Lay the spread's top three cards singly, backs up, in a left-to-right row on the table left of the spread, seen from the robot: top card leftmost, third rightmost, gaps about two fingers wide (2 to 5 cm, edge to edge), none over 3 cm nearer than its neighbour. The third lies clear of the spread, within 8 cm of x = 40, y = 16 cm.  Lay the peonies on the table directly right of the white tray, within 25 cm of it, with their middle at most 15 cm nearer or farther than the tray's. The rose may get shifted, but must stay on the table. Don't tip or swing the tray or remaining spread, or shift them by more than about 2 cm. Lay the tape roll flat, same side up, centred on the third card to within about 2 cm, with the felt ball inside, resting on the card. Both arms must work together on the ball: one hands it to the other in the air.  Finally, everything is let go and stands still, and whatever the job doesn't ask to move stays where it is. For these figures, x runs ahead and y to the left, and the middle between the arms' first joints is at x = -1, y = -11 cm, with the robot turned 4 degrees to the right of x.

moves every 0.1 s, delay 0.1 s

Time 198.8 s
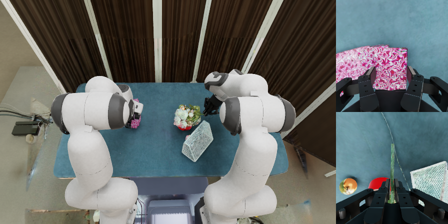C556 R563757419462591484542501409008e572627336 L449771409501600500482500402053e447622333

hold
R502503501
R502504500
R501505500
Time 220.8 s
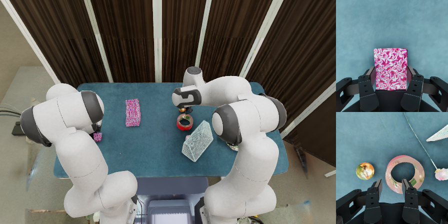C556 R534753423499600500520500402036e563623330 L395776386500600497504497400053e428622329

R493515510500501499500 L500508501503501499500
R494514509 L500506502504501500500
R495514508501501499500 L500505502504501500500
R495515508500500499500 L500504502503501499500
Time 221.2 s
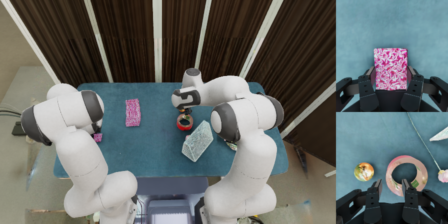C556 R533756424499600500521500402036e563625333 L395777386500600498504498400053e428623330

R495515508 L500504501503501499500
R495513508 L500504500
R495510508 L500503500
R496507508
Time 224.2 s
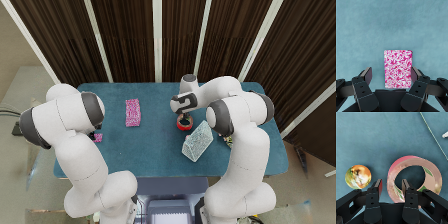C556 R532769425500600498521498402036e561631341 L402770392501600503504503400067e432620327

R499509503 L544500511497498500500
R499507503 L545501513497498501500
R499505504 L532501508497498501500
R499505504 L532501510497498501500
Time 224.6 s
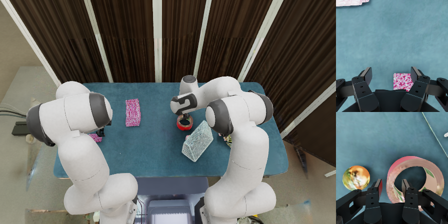C556 R532770425500600498521498402036e561632341 L414770397501600502505502400067e436620327

R499505503 L532501513497498501500
R499505503 L537501517497498501500
R499504502 L529502515497499501500
R500503501 L532503516497499501500
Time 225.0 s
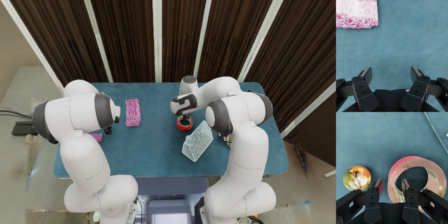C556 R531771425500600499521499402036e561632342 L424769401502600503506502400067e439620328

L533505517497498501500
L538506520497498502500
L529507516497498502500
L531508517497498502500
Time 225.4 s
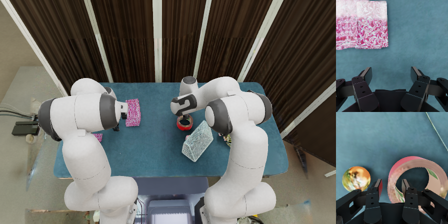C556 R531771425500600500521500402036e561633342 L434769406502600503508503400067e442620330

L532508518497498502500
L534508519497498502500
L527508515497499502500
L524510514497499502500
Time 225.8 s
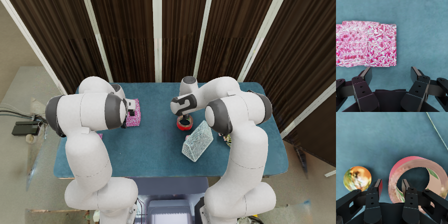C556 R531771425500600500521500402036e561633342 L444769411502600503509503400067e445622332

L520511513497499502500
L518512512497498502500
L514511509497499502500
L509514507497499502500
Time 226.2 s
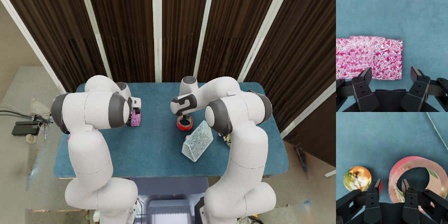C556 R531771425500600500521500402036e561633342 L449770413502600503510503401067e447623334

L504516504497499502500
L502518503497499502500
L502518503498500502500
L502515504
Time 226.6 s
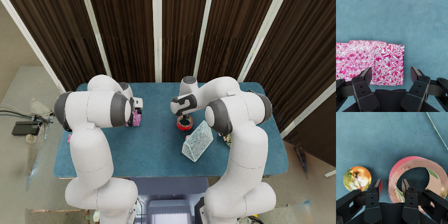C556 R531771425500600500521500402036e561633342 L450773413502600501510501401067e447625337

L502515504
L502515505
L501516505
L501515505
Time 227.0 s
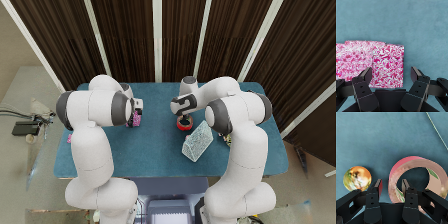C556 R531771425500600500521500402036e561633342 L450775413502600500510500401067e447626338

L501512505
L502510505
L502508506
L502507506
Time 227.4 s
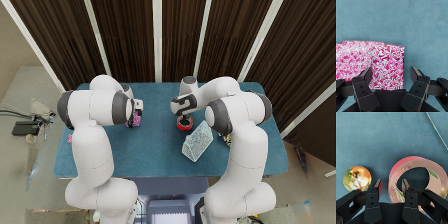C556 R531771425500600500521500402036e561633342 L450776413502600500510500401067e448627339

L502507505
L501507504
L501506503
L501503502
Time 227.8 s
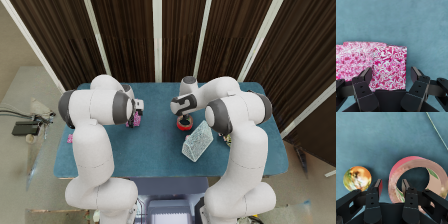C556 R531771425500600500521500402036e561633342 L450777414501600500510500400067e448627340

L500501501
hold
L499498499
L499498499
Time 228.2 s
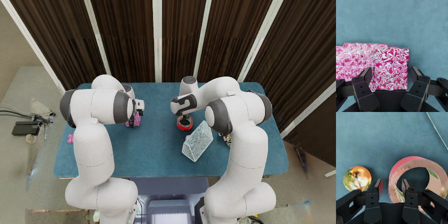C556 R531771425500600499521499402036e561633342 L450778415500600500510500400067e448628341

L499498499
L499498499
L499498499
L499498499
L499498499
L499498499
R500499500500500499464 L499498499500500500486
R500499500500500499464 L499498499500500500486
R499499501500500500467 L499499498499500500490
R499499501501501500476 L499501497
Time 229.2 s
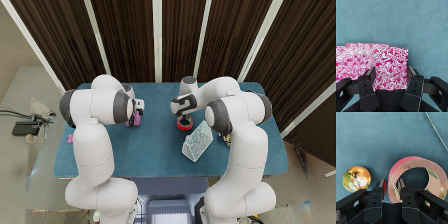C556 R531771425500600499521499402015e561633342 L450777416500600501510501401053e448628341

R500499501501501500485 L499501496
R500500501500500500486 L499501496
R500500501500500500486 L499501497
L499501497
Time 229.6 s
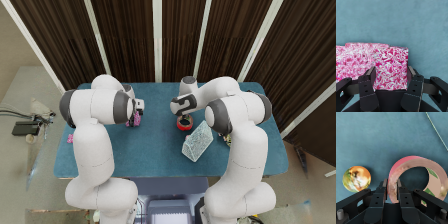C556 R531771425500600499521499402014e561633342 L450777415500600501510501401053e448628341

L499501497
L499501497
L499501498
hold
hold
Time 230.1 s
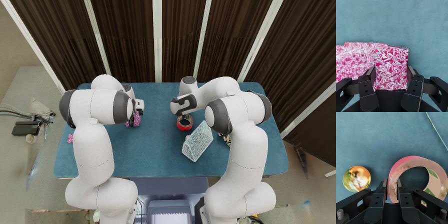C556 R531771425500600499521499402014e561633342 L450777415500600500510500401053e448628341

R500489501 L500498500
R500479501 L500494501
R500471500 L500491502
R500466498 L500489503
R499466496 L501488505
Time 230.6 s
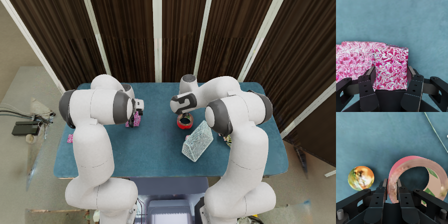C556 R532766427501600500520500402014e561631340 L450777414500600498510498401053e448627340

R498470494 L501487505
R498479493 L501489505
R497483492 L501489505
R498486492 L501490505
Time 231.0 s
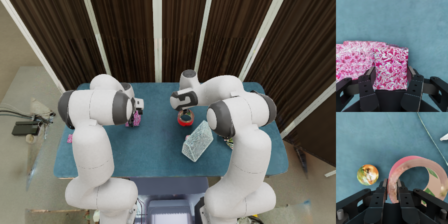C556 R532761427502600500520500402014e561628337 L450775414500600498510498401053e448627339

R498486492 L501490504
R498484492 L501490504
R498483492 L501490504
R498484492 L501491504
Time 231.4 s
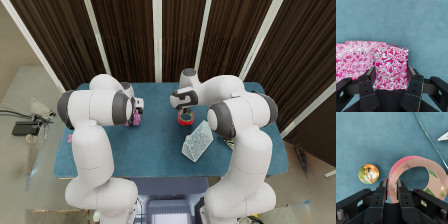C556 R532758427502600500520500402014e561627336 L450774414500600498510498401053e448626339

R498487492 L501492504
R498490492 L501493504
R498493492 L501493504
R498494492 L501494503
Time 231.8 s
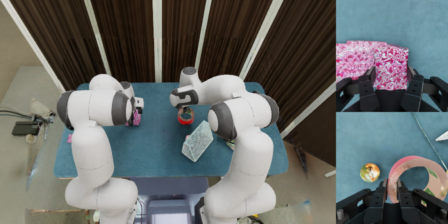C556 R532756427502600500520500402014e562626335 L450773415500600499510499401053e448626338

R499495493 L501496502
R501496494 L501498501
R502498496
R502499498
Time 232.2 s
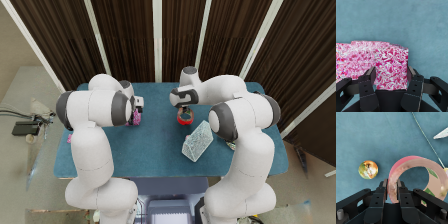C556 R531755425500600499521499402014e562626334 L450772415500600500510500401053e448625337

hold
hold
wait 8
R490501498501497500490 L494500494
R481501495501494500490 L488500488
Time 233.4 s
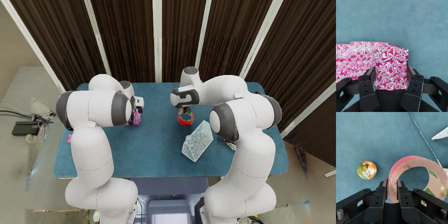C556 R531755425500600499522499402014e562625333 L450772415500600499510499400053e447625337

R468501490501490500490 L479501478501501500500
R459502486501486500490 L470500471501502500500
R459502485501486499490 L468499470
R459502485501485499490 L466498467501502500500
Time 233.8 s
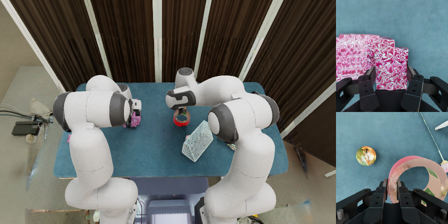C556 R518755421499600499533499406014e560625332 L443773407500600499508499400053e445623334

R460502486501484498490 L467497466
R461502486501484498490 L467497466501502500500
R460503486501483498490 L468497466501502500500
R459503485501483498490 L469497467501502500500
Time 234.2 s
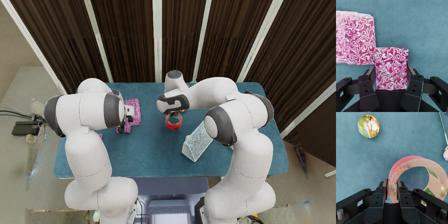C556 R507754416499600499545500411014e556625332 L435774399500600499506499400053e442621331

R459504486501483498490 L470497469501502500500
R459505486501483498490 L475499474
R458505487501483498490 L479501479
R458505489501484498490 L483503484501501499500
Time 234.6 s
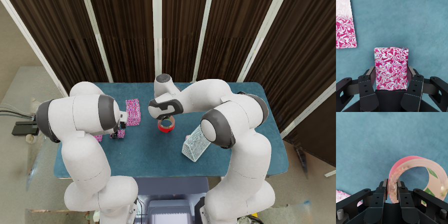C556 R494754409499600499560500420014e553625331 L428774390500600499504500400053e440619327

R470505496500488499490 L489503490
R473505498500489499490 L493505494
R477505499500490498490 L497506498
R478505499500490498490 L499508500
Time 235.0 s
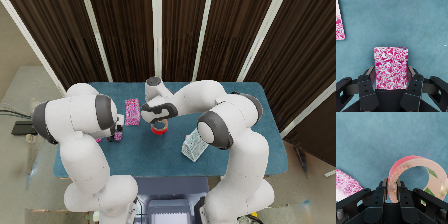C556 R485754405498600500569501428014e550626331 L425775387500600500503500400053e439619327

R478505499500491498490 L499509501
R480505499500492498490 L499510501
R484505501500494498490 L499510501
R487505502500495498490 L499509501
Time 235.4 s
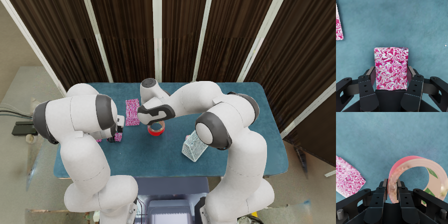C556 R479754403498600499574501432014e549627331 L425776387500600500502500400053e439619327

R489505503501495498490 L499508502
R489505503501495498490 L499507502
R488505502500495498490 L499506502
R487505502500495498490 L499505502
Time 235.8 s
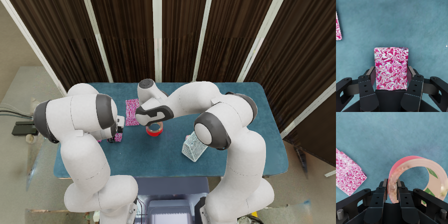C556 R477754402499600499576501435014e548627331 L425777387500600500503500400053e438620328

R490505503500496498490 L499504502
R493505504500498498490 L499502503
R496504505 L499501503
R497504506 L500500504
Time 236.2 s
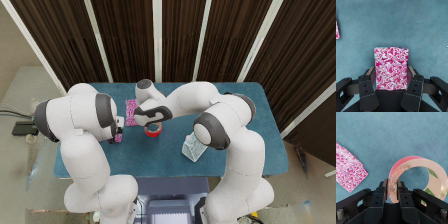C556 R476754401499600499577501436014e547628332 L425778387501600500504500400053e438620329

R497504506 L500499503
R497504505
R497504504
R498504503
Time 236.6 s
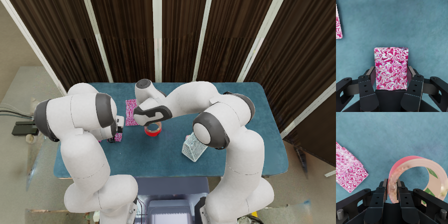C556 R475755402500600499578500437014e547628333 L425778388501600501504501400053e438621330

R499502502
hold
hold
hold
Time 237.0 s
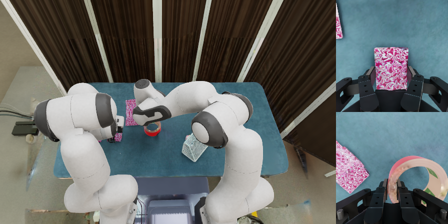C556 R475755403500600499578499437014e546629333 L425778388501600501504501400053e438621330

hold
hold
hold
L500500499499500500519
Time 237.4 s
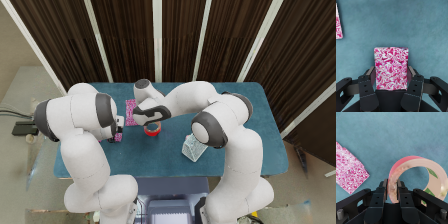C556 R475755403500600499577499437014e546629333 L425778388501600501504501400053e438621330

L500500499499500500519
L500500499500500500515
L500500500500500501506
hold
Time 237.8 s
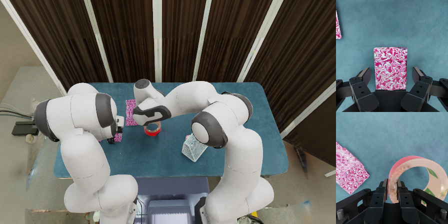C556 R475755403500600499577499437014e546629333 L425778388501600500504500400072e438621330

hold
hold
hold
hold
